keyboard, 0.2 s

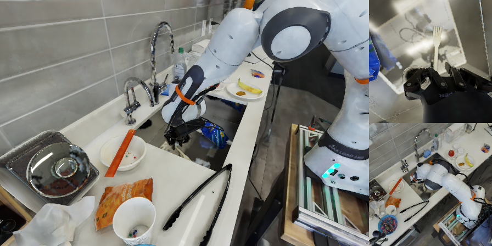R -1 643 659, 1 100 -5, -81 -2 -59, 44. Camera 677, 3 60 80, 100 -6 0

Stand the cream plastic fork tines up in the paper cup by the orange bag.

> d11 r1 s15 i2 j1
